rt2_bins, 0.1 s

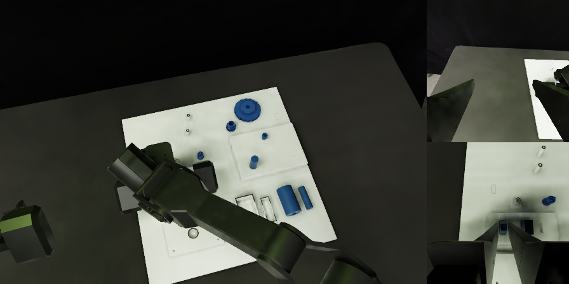R 430 18 39, 50 -1 -87, -2 -100 0, 14. L 347 252 281, 77 0 -64, 1 -100 1, 85. Camera 150 0 760, 43 -12 -90, -26 -97 1

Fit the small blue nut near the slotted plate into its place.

0 129 125 133 127 129 132 207 128 128 128 128 128 128 2
